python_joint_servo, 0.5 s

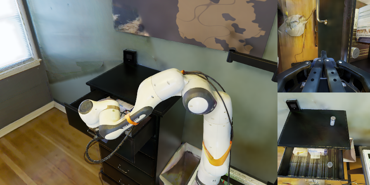R joints 18 9 8 -115 -32 118 38, 555 161 -51, 15 -41 -90, 3 -91 41, 0. Camera -101 733 791, 50 -67 -55, -81 -59 0
arm.servo_j([0.322, 0.151, 0.135, -2.008, -0.554, 2.056, 0.670])
arm.gripper.move(0.000)

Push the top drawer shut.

arm.servo_j([0.303, 0.145, 0.063, -2.121, -0.780, 2.168, 0.750])
